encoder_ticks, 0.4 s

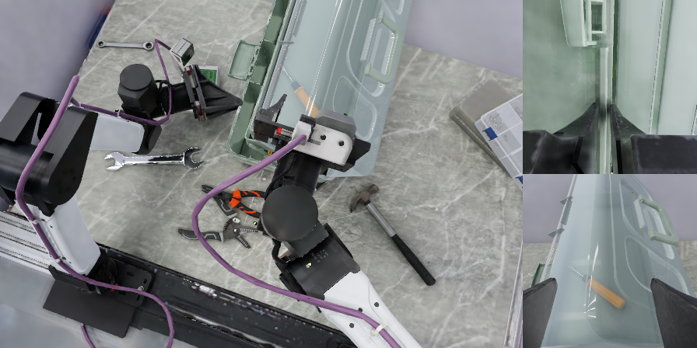R joints 56 96 68 28 55 1, 373 3 298, 100 2 1, 2 -100 -4, 89. L joints 2 121 47 65 56 -81, 425 158 107, 59 -81 -8, 2 -8 100, 11. Camera 160 16 763, 20 6 -98, 33 -95 1
2686,3138,2820,2371,2670,2064,89,2070,3428,2583,2788,2680,1131,11

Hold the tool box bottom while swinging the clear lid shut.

2744,3327,2927,2414,2766,1766,89,2076,3436,2577,2784,2687,1125,0
